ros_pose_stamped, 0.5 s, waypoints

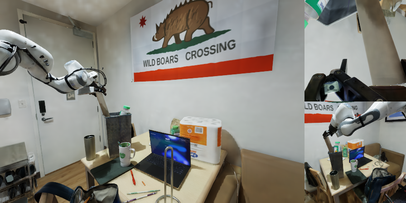R 695 377 520, 69 33 -64, -51 85 -12, 85. Camera 211 -619 582, 75 66 -12, 66 -75 -2
pose: {position: {x: 0.6954, y: 0.3775, z: 0.5204}, orientation: {x: -0.264, y: 0.866, z: 0.061, w: 0.419}}
gripper: {position: 0.0847}

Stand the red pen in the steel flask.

pose: {position: {x: 0.6144, y: 0.3103, z: 0.5081}, orientation: {x: -0.282, y: 0.861, z: 0.056, w: 0.420}}
gripper: {position: 0.0838}
